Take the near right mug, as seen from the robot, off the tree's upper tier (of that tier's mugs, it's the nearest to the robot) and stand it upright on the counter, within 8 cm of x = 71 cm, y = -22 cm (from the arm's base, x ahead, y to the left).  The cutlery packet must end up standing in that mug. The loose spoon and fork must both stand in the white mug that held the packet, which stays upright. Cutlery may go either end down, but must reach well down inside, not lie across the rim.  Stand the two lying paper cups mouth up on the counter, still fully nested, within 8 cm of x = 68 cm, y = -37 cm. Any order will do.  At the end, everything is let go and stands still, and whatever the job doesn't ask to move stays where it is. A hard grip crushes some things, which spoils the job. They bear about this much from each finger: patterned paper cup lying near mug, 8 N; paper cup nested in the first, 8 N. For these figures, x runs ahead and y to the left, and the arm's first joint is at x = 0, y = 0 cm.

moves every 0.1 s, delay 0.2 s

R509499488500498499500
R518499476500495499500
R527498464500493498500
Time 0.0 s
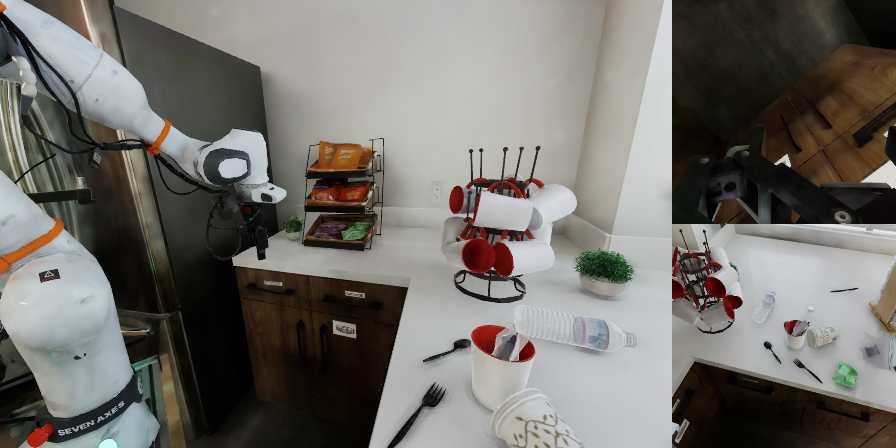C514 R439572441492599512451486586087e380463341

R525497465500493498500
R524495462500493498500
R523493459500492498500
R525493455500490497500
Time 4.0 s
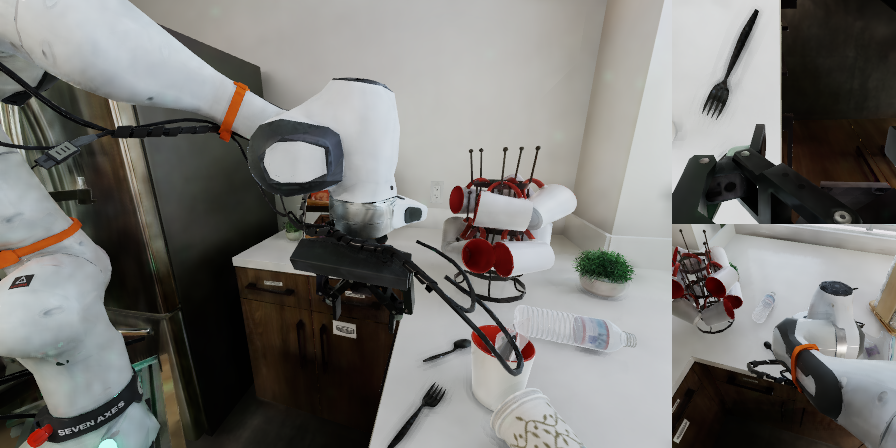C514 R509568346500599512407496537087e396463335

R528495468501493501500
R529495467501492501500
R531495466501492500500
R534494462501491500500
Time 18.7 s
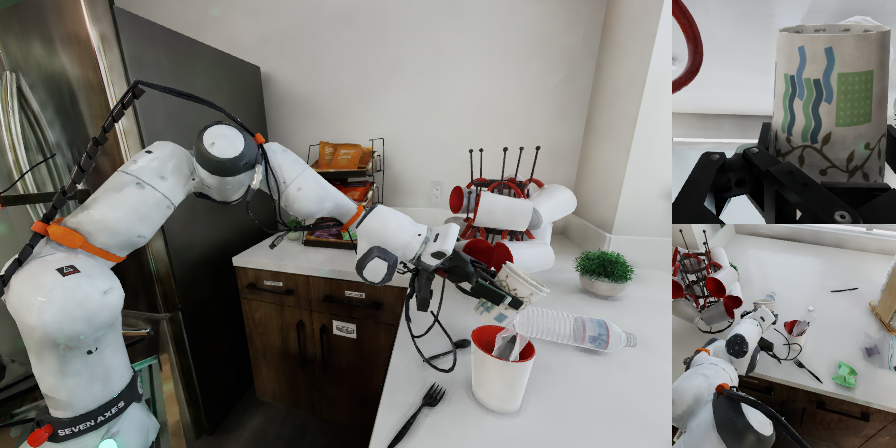C514 R590576377585547478525500597079e442504397

R489499490498504494500e495507509
R490496489498504495500
R491493489497503496500
R491491488496503497500
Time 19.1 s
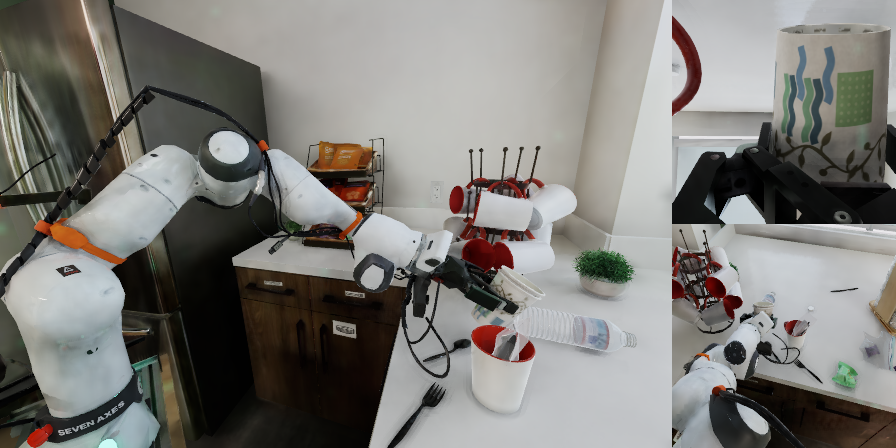C514 R589578378586544476527499596079e442507399

R491490488497502497500
R491491488497502497500e496494500
R491493489498502498500
R492495492
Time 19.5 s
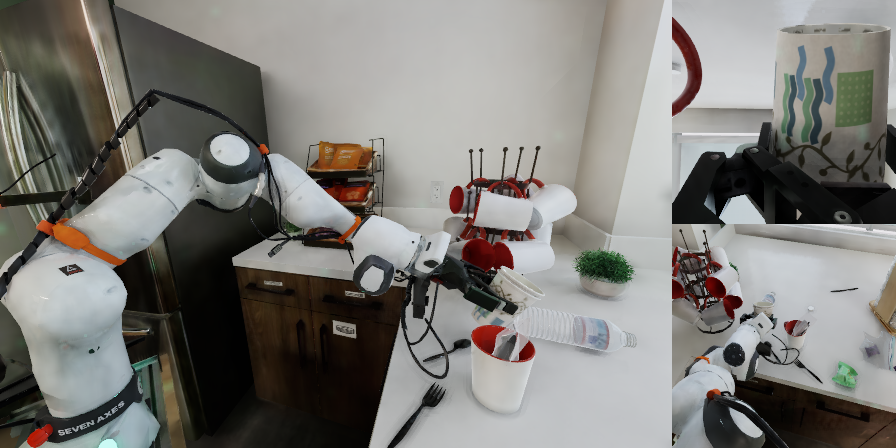C514 R589578378587542475528499596079e441509401

R494496496
R495496500
R497497501
R498498501
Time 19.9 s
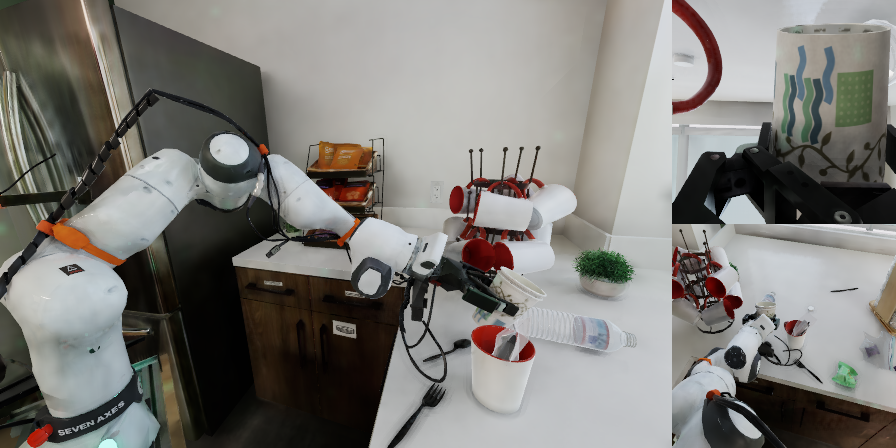C514 R588577375587540473530501596079e441508401

hold
hold
hold
R500502502
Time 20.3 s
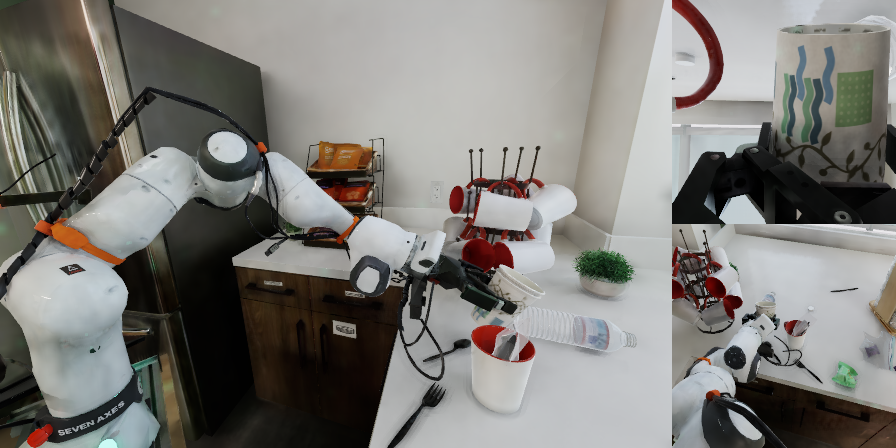C514 R587576375587540473530500595079e440508401

R500503502
R501503502
R501502501
hold
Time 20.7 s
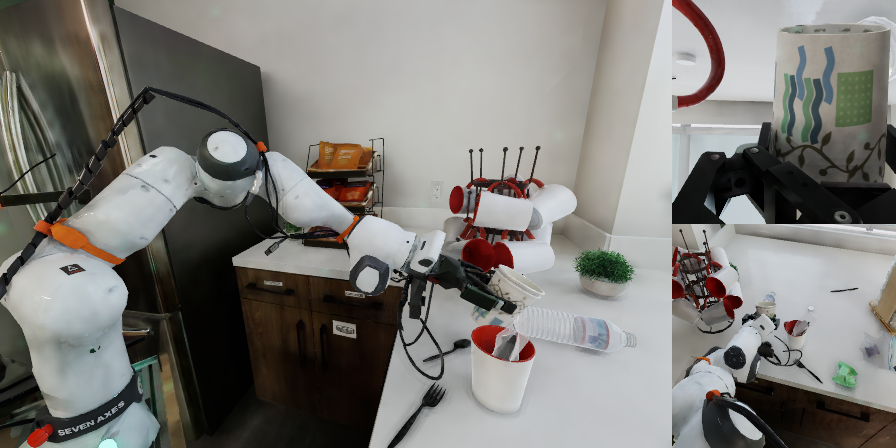C514 R587576375587540473530500595079e440507401

hold
hold
hold
hold
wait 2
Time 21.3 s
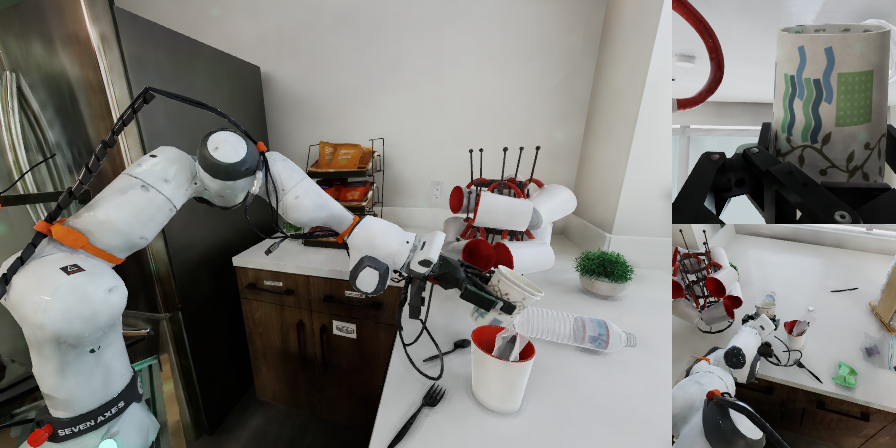C514 R587577375587541473530500595079e441507400

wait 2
R509507499499500493500
R515514497498500487500
R516513496497500487500
R518518494497500487500e519547508
R518520496497500487500e513555514
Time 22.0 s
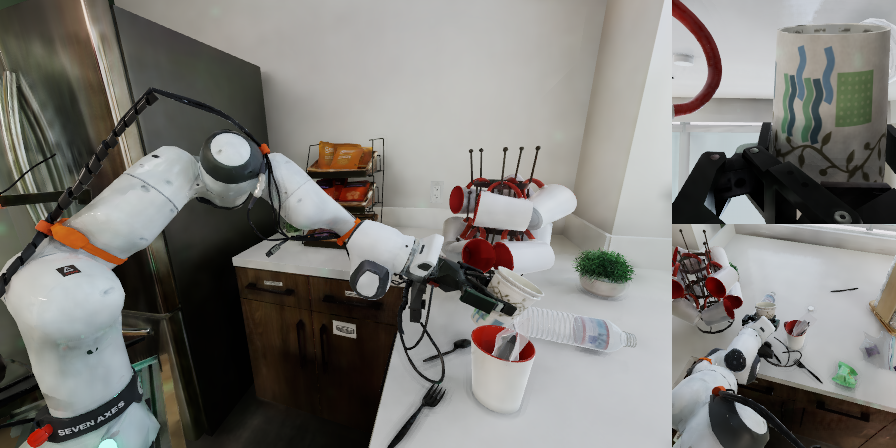C514 R588578375589536472530499595079e443510399

R515517501498499488500
R510515505497498490500
R506511507498498492500e497540520
R504507507498498493500e493535520
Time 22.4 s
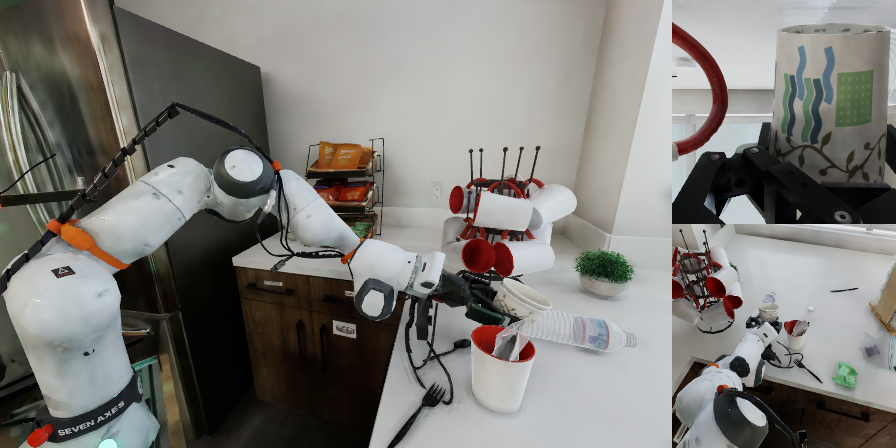C514 R590584372591530471531498595079e447517400

R501504507498498494500
R497506508498498496500
R495507507499498497500
R493505506499499497500e485522520
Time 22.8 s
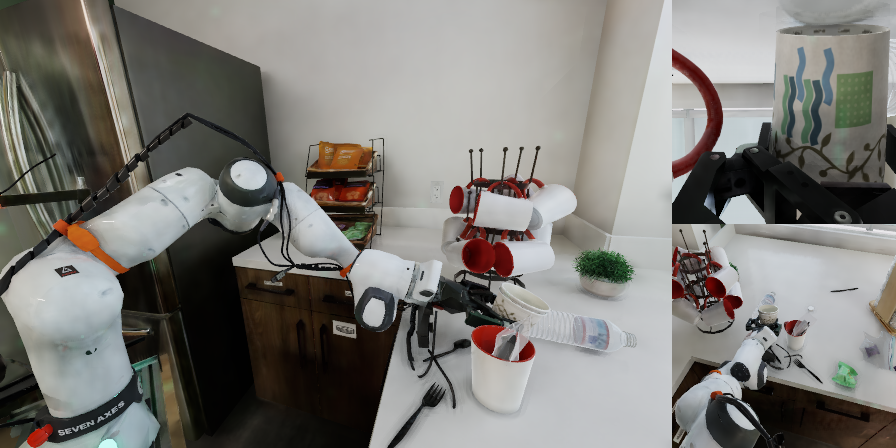C514 R590586373592527471531497595079e446523403

R494503503499499497500e486521519
R495503502498499497500
R497503502
R499502502
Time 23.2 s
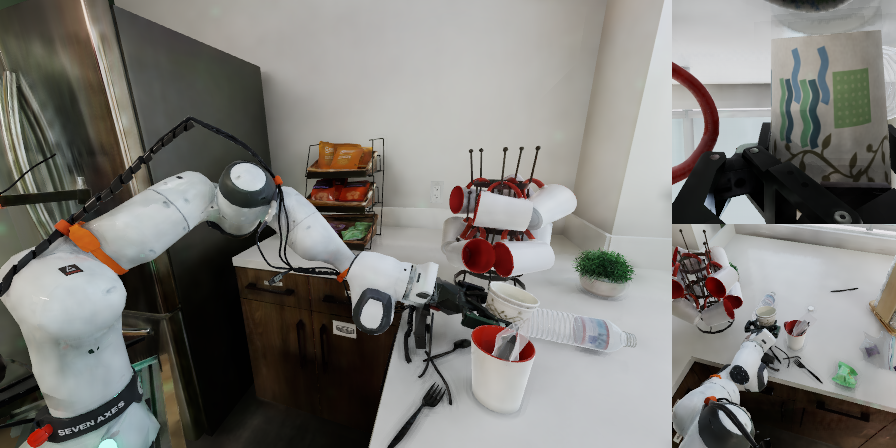C514 R589586374592526471530497595079e444525405

R500501502499499499509
R500500502499499499509
R500501501500499499507
R499502501
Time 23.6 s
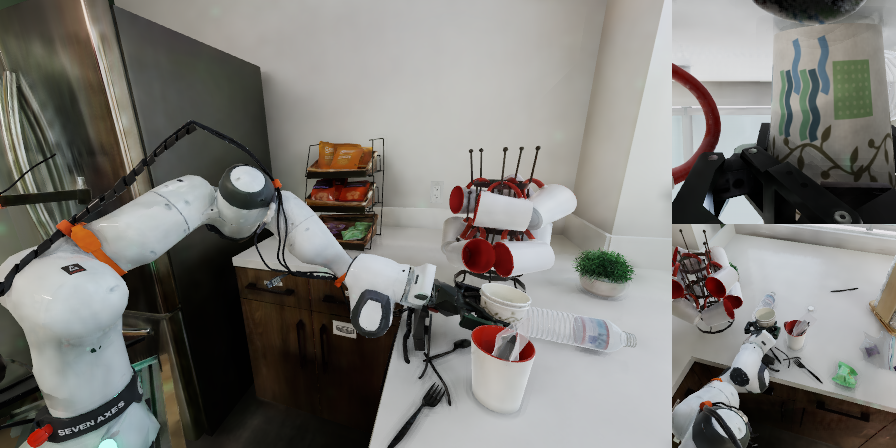C514 R589587374592525472530498595084e443527407

R499502501
hold
hold
hold
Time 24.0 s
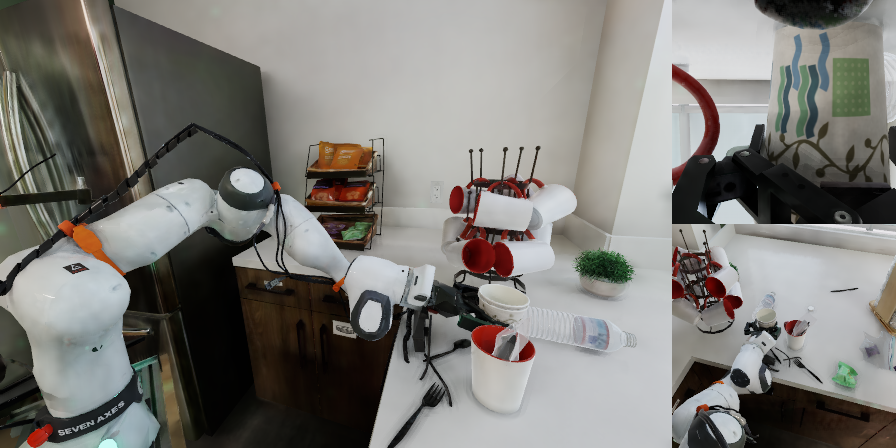C514 R588587375593524472529499596087e442529408

hold
hold
hold
hold
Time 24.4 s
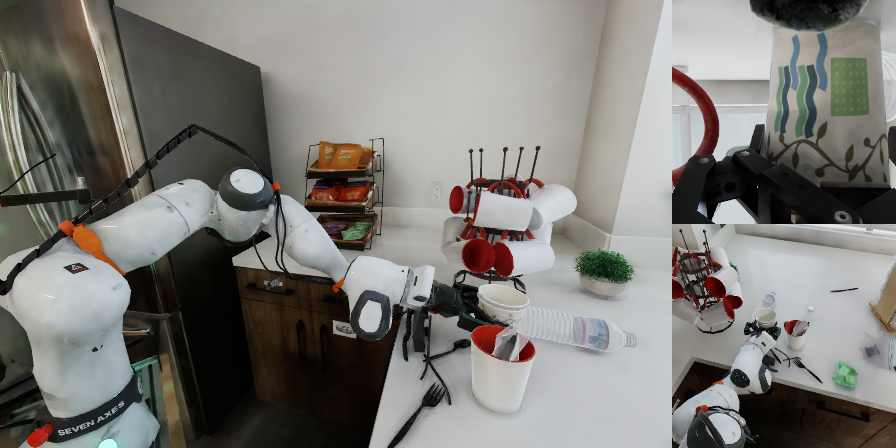C514 R588587375593524472529498596087e442529409

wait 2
R494499502
R488499504
R481499506
R475498507e478496516
R465491510e468490520
R457485511
R464487507
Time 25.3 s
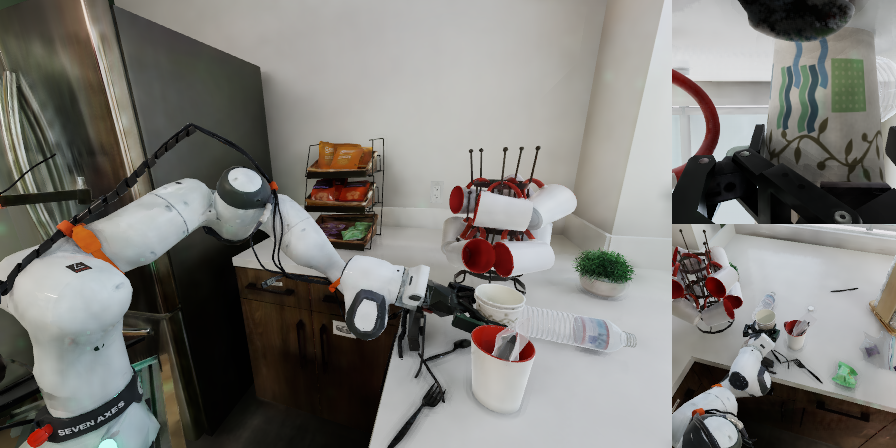C514 R585587377593525473529498596087e439528410

R464474506
R465460505e460468512
R466444507500501499500e454461510
R465437510
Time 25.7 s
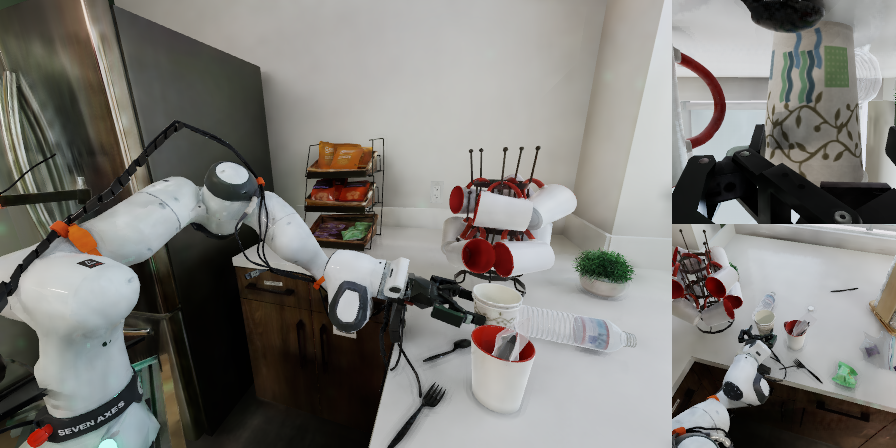C514 R575581380593523473528499596087e428524416

R470440519501501501460
R475443526501501502460
R485446536500501502460
R492447543500501502460
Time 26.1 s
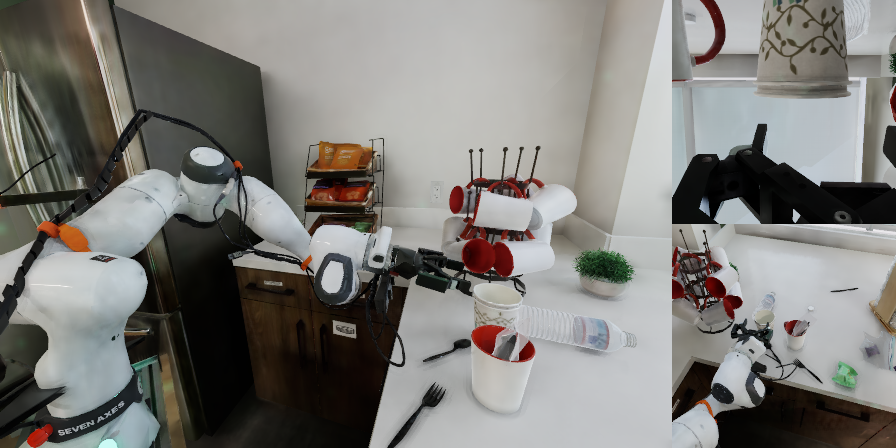C514 R568562385594521472529498596074e415517419

R498449549499500500470
R505448554497499498480
R514454553496499497489
R521460550496499496500
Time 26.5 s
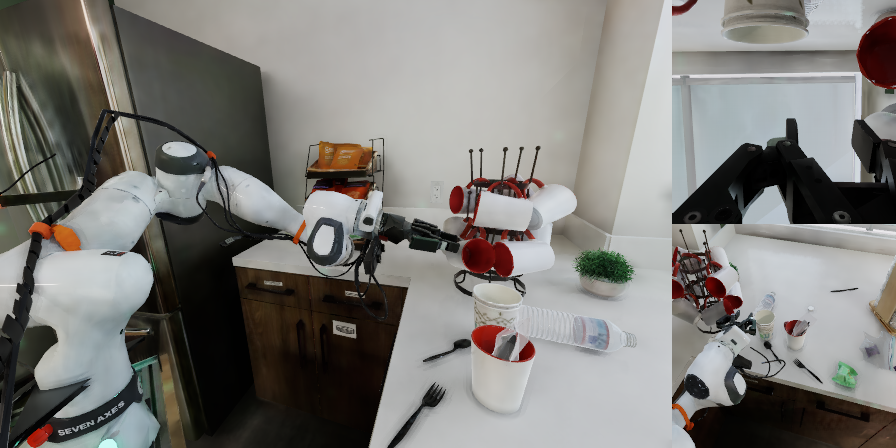C514 R565547397593525472530496595035e403516422

R523472540496500496500
R522483530497500496500
R520491523498500496500e514528504
R518494518498500496500
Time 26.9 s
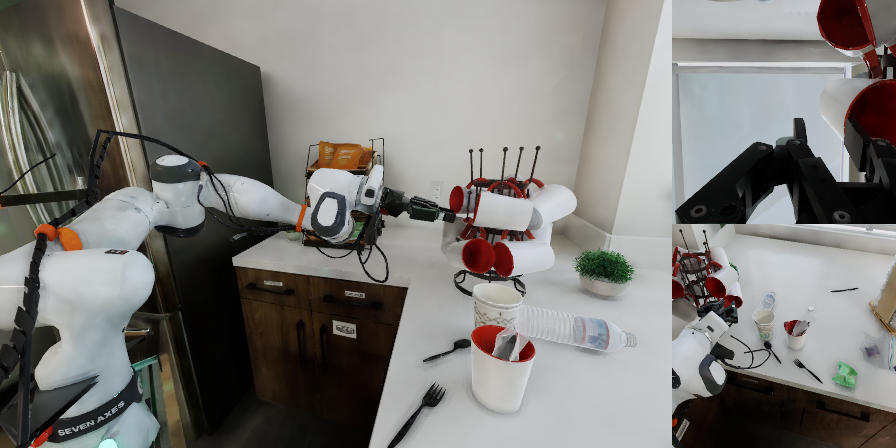C514 R569537408593524472530498595034e399524425

R517495516498499497500
R515494516
R514494517
R513494517
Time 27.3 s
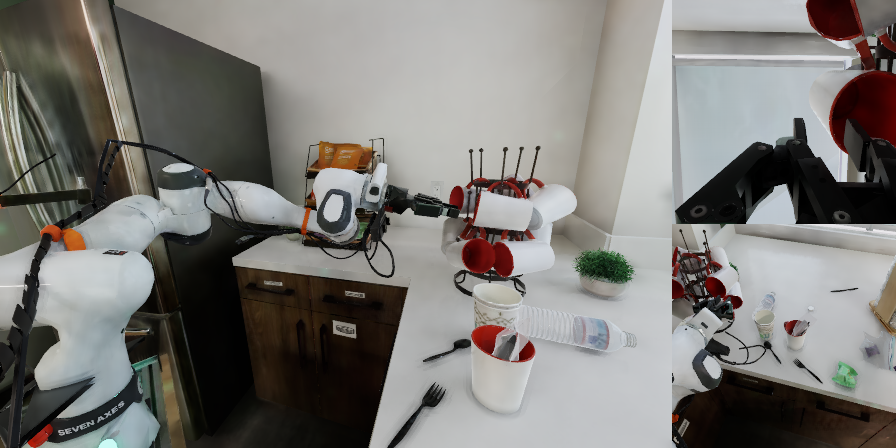C514 R572537410593522471530499595034e402528426

R511495516
R509497513
R508498512
R507499511
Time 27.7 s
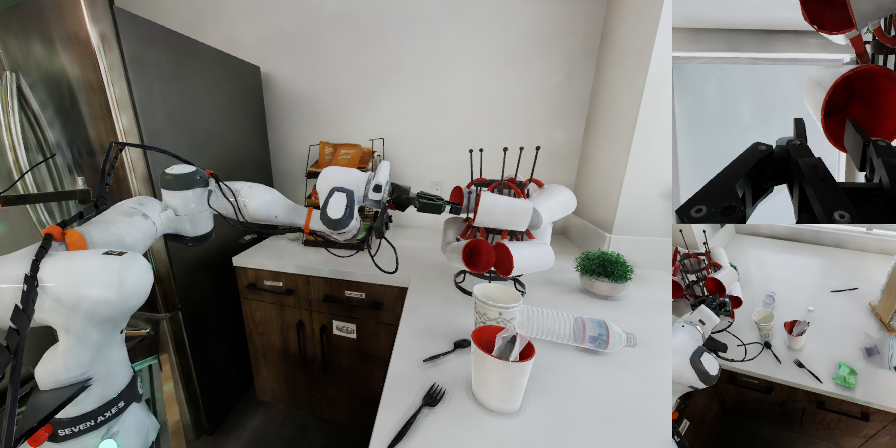C514 R574535412593522471530498595034e403529426

R507499511
R506498511
R506499509
R504499506
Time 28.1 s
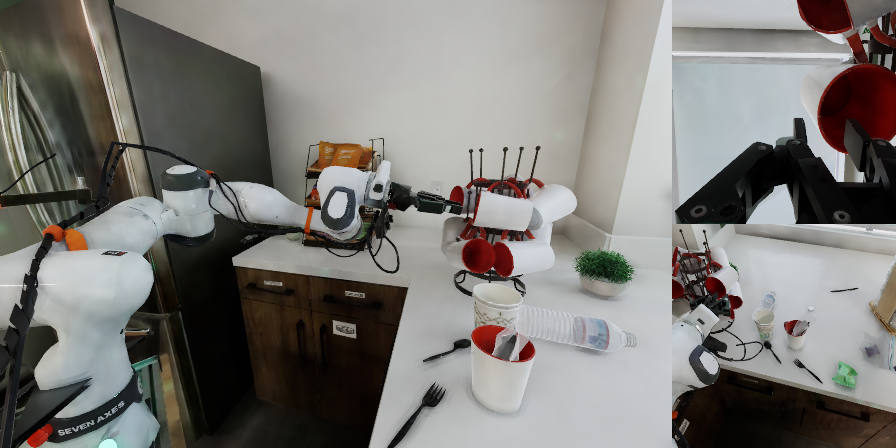C514 R574535413593521471530499596034e404530426

R502499502
R501499500
hold
hold
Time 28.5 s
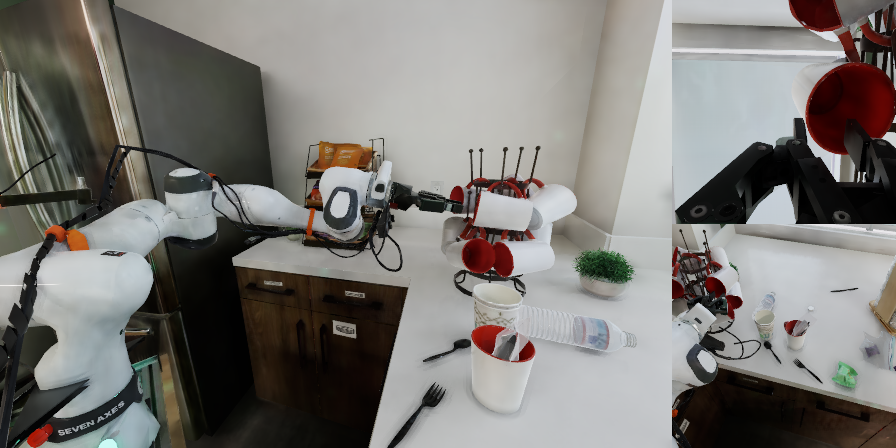C514 R576535415594520472529499596034e405531426

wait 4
R509504495500502499500
R518506490500504498500
R519506490500504498500
R523505490499503498500
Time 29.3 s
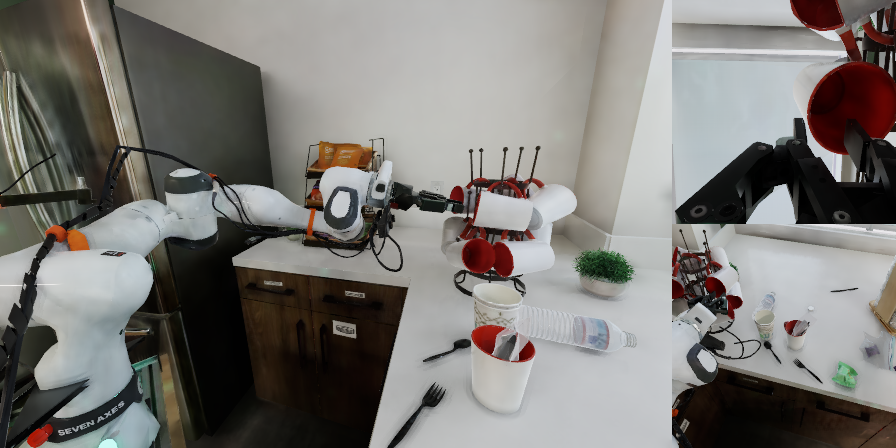C514 R576535414593521471530499595034e406532426

R523504493498502498500
R522503495
R517501498e516500496
R515501499e514497496
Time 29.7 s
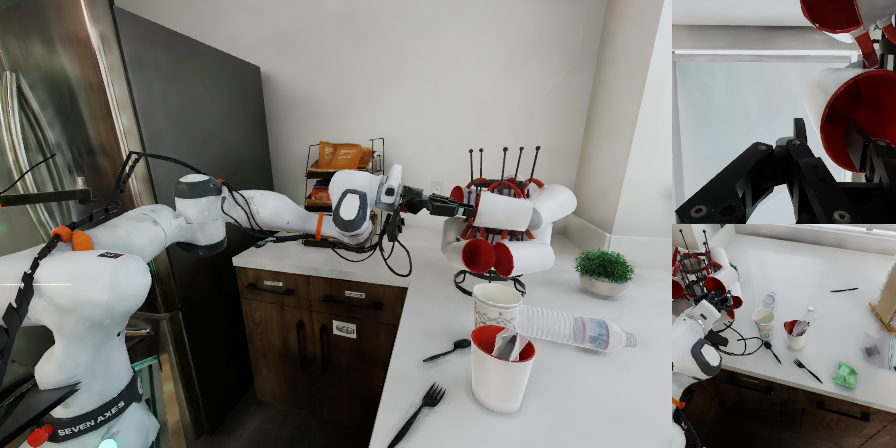C514 R582537410593520468533498594034e411535425

R512501499
R512501500
R511502500
R512502500
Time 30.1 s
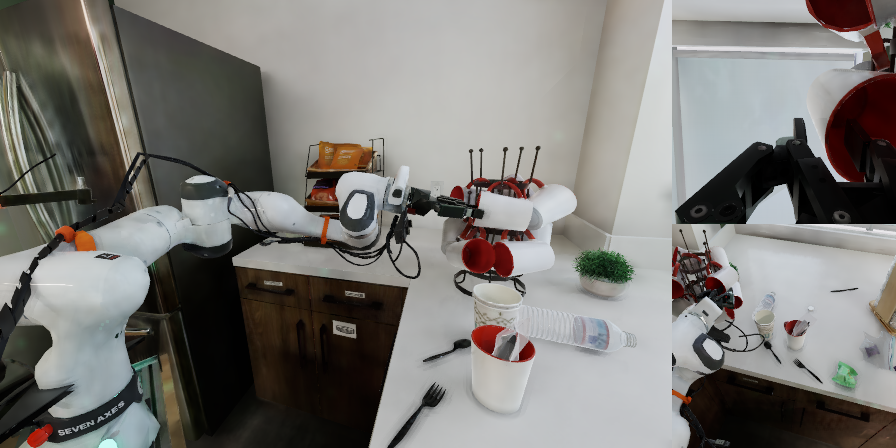C514 R586538409592519466535499594034e415536424

R512503500
R511504501
R508505502
R506505503
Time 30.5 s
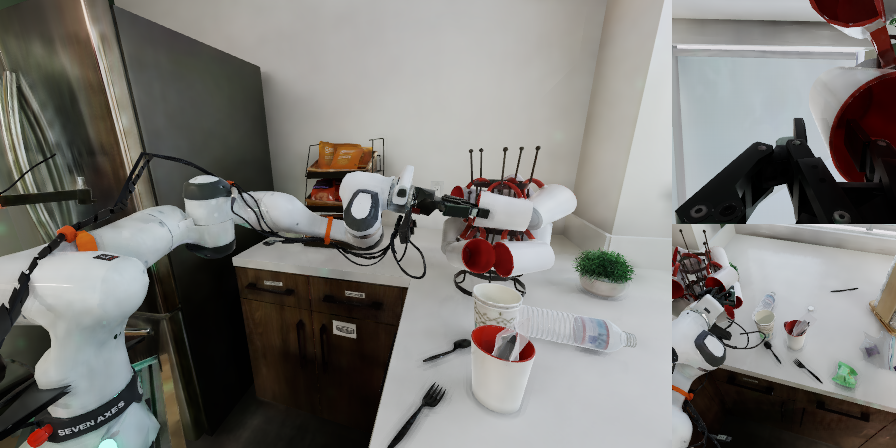C514 R588537408592518466535499594034e417536423

R504505504
R503505504
R503504504
R503504504
